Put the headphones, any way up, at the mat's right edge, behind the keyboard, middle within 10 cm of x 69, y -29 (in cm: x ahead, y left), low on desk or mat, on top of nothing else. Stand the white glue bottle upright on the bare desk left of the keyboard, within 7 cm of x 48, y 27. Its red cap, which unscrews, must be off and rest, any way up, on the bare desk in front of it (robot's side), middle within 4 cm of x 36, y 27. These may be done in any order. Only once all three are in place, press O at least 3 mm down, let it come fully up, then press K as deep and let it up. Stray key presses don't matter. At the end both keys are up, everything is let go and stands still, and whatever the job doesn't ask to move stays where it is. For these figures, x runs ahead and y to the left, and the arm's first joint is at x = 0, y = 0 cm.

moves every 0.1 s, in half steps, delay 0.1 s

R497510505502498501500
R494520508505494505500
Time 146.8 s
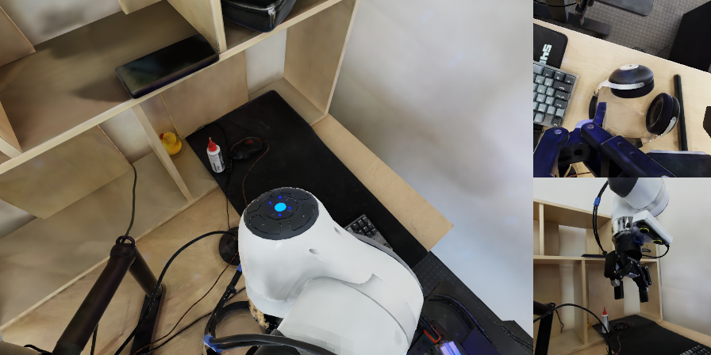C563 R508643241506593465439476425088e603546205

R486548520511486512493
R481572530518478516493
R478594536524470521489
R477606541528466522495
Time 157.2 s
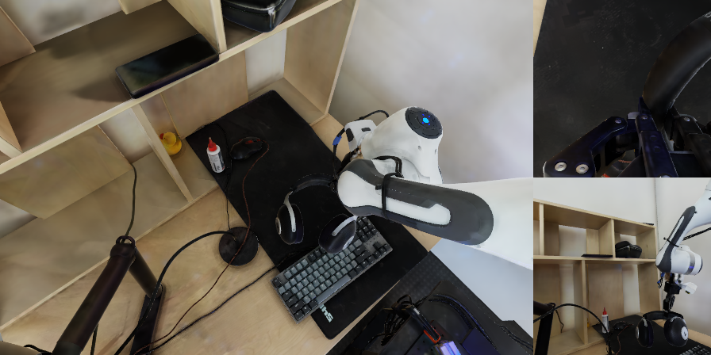C563 R551681343480597516448504415017e594557238

R562520631493514506490
R562522633495512505490
R560524631496512507490
R557528630496512507490
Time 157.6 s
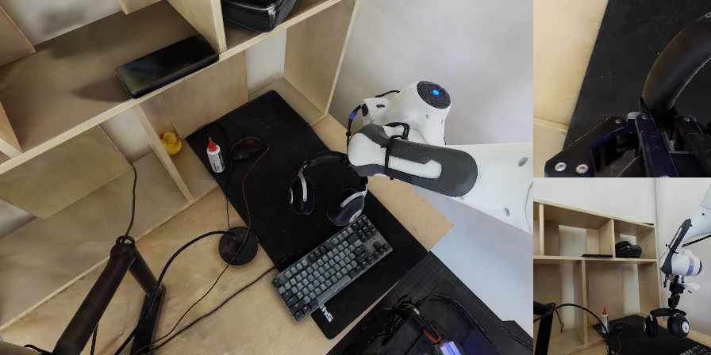C563 R563684362483597518440504420017e594565249

R549542620494510508490
R542554609494508508490
R529574590494506508490
R519590576496504507490
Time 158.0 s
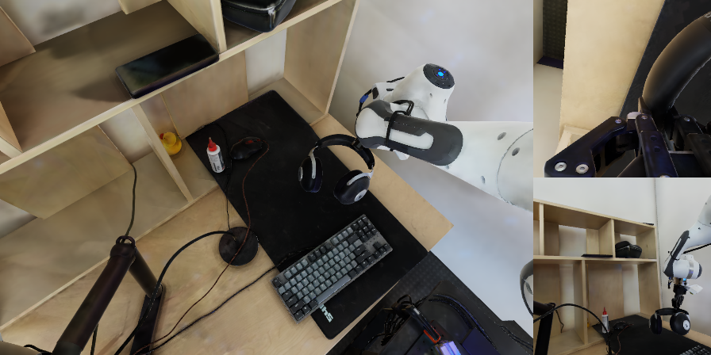C563 R572690378484597518435504424017e594575260

R508600556496500509490
R499604544496498509490
R494594533499498511490
R492586527500496510490
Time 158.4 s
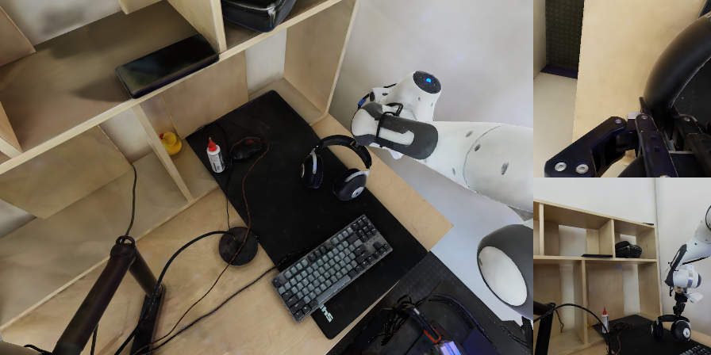C563 R574704384484597517433503426017e593586268

R494576516500496508490
R494568508498496509490
R493558504500496508490
R492550502500496508490
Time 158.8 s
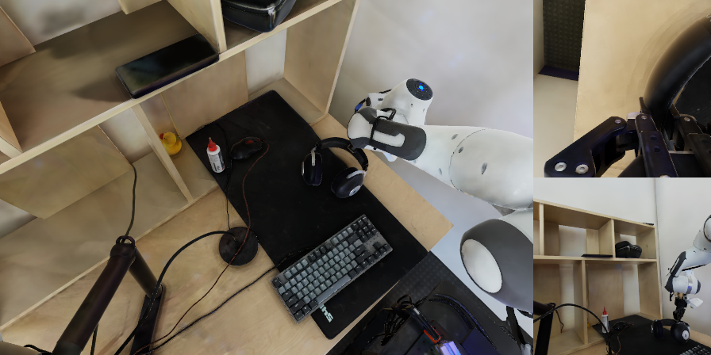C563 R575711386484597517433502426018e594592271

R492538500500496508490
R493530498500496508490
R491524498500496508490
R491522498500496508490
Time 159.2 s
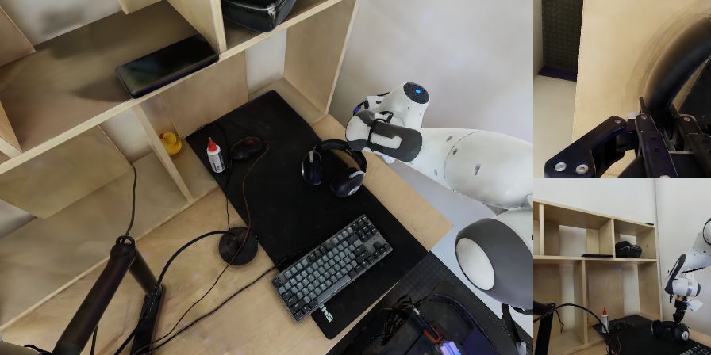C563 R575713386484597517433502425018e594594272

R493522498500496508490
R493520498500498506490
R494514500
R494508500
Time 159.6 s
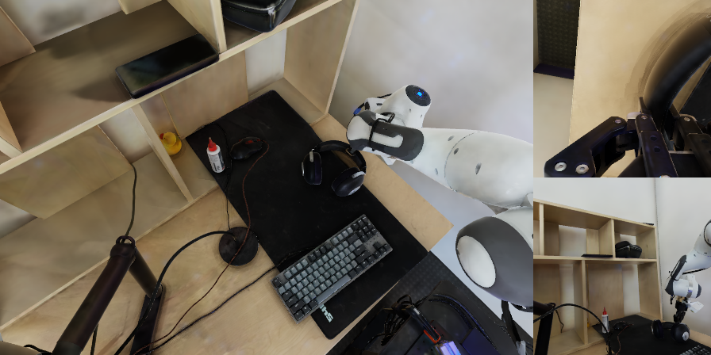C563 R574715386481597517434500425018e595595273

R494504500
R494502500
R496502499
R496502499
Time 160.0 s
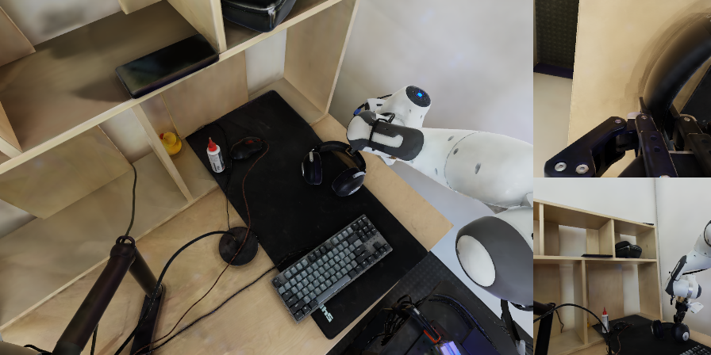C563 R574716386481597517435500424018e595595273

R496502499
R496502499
R496502499
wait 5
R498502499500500500531
R498502499500500500531
R498500499500500500531
R502496500500500500522
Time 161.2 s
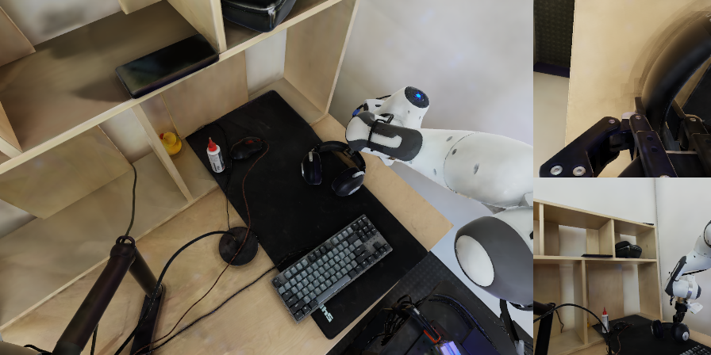C563 R573717386480597517435500424034e595596273

R509474502500500500514
R512454505502500500505
R515416500
R515382494
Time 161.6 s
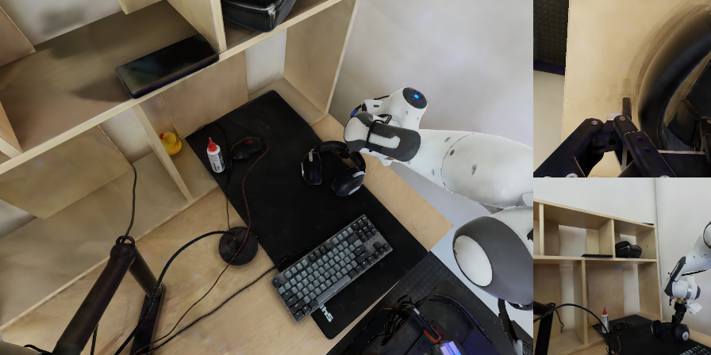C563 R572715387480596518435500424048e595594272

R517352485
R516336473493500498500
R502346460493500498500
R490362451493502496500
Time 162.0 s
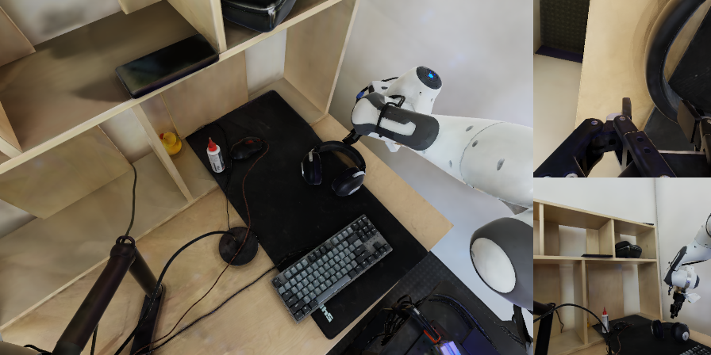C563 R571695391477595520436500423048e595587269

R460396440495500497505
R438424435497500497505
R412452429498500500509
R396470429500500502505
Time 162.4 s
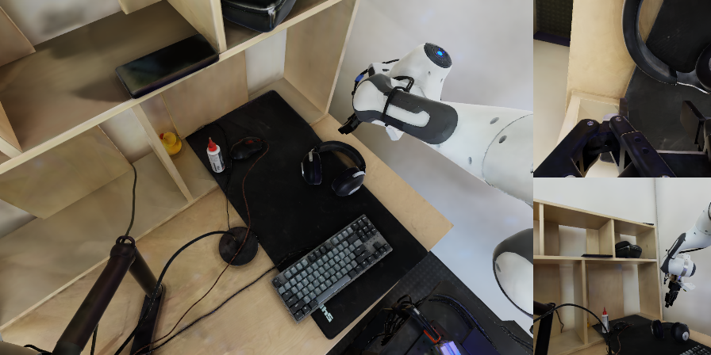C563 R559681387474594521437499422054e593579263

R385476434503500503508
R379480436505500505500
R377478438506500507508
R378476440506500509500
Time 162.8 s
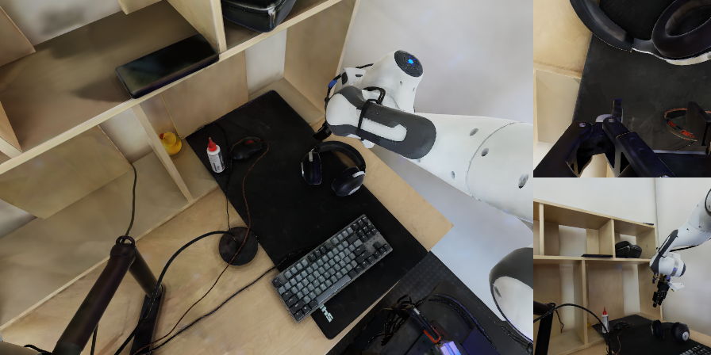C563 R537680380470592523439500420063e588577259

R381474443506500509508
R381472445506500509500
R379474446506500509507
R378474448507500511500
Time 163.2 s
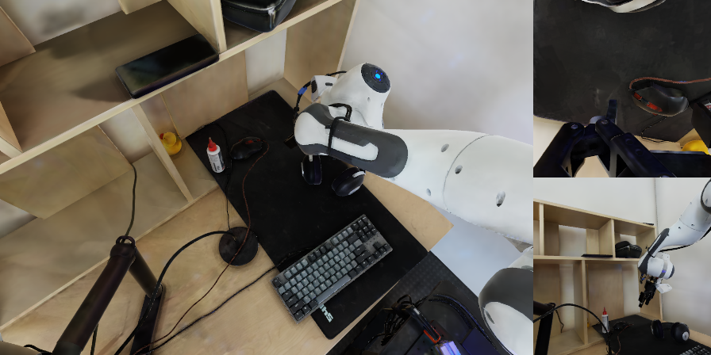C563 R515677374464589526442500419072e582577256

R376478451507500511507
R375482455507500511505
R374484459506500509508
R370486465506500509500
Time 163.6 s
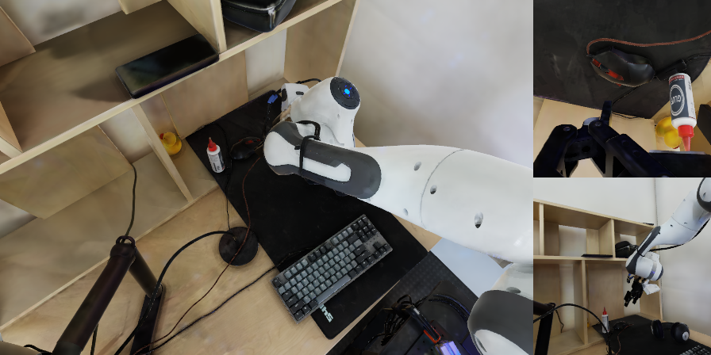C563 R494674366458586529444500417081e576578254

R378486475506500509506
R390488480506500509500
R421490491506502507500
R446492499505502503500
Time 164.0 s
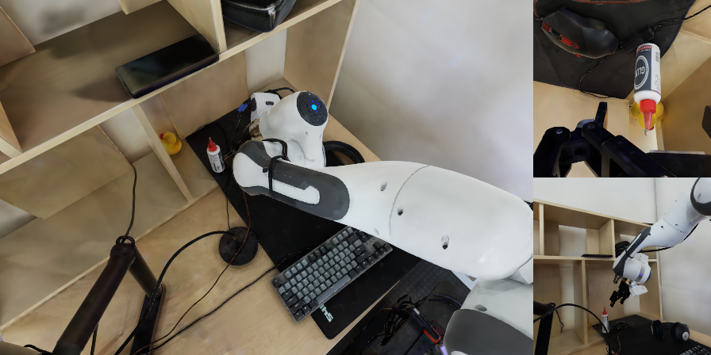C563 R476673360453583530445499416087e570581252

R475492506
R492492510
R503492512
R506494509
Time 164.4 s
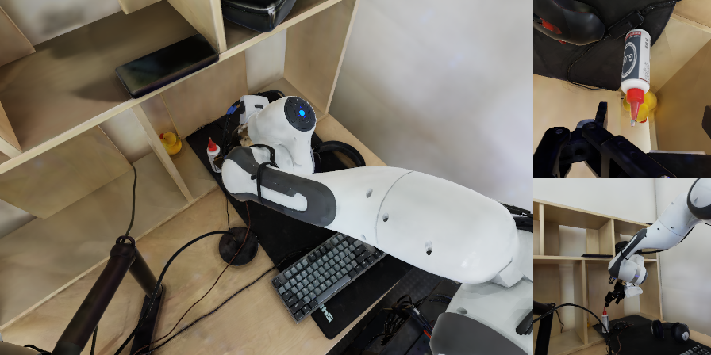C563 R472673360451582531445499416087e568583252

R506494509
R508496506
R507498504
hold
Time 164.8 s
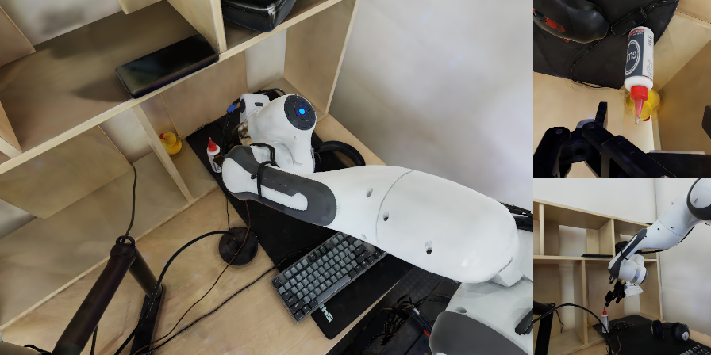C563 R473672361452582532444500417087e568583252

hold
R499500496
R499500496
hold
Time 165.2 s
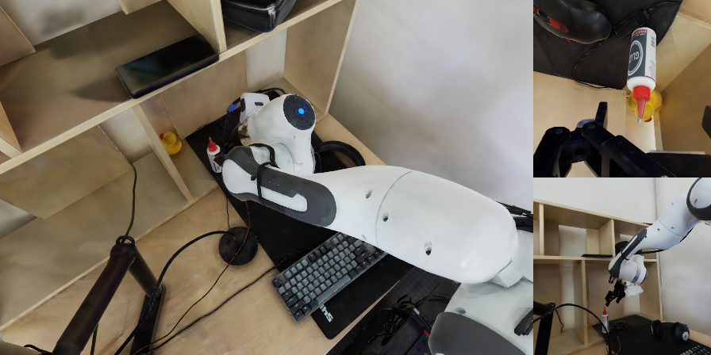C563 R472672361453582532444500417087e568583252

hold
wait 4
R496510501
R491520506497500503500
R476546518495500503500
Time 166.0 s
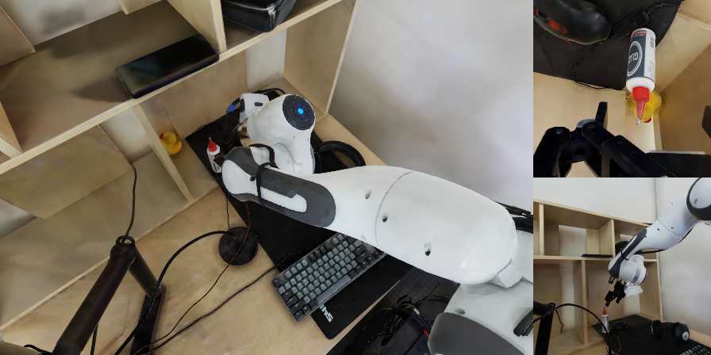C563 R473673361453582532444500417087e567585253

R460570531491502506500
R451586541492502508500
R442594548492502510500
R442588548495502512500
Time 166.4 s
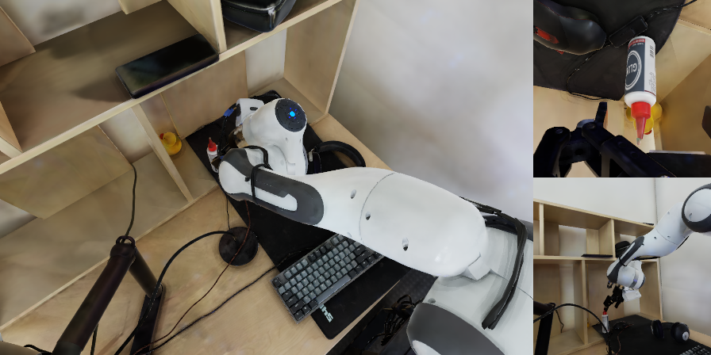C563 R469683364453584529444497417087e565593256

R441576546495500512500
R449558542497500511500
R456544538498500509500
R465528532500502508500
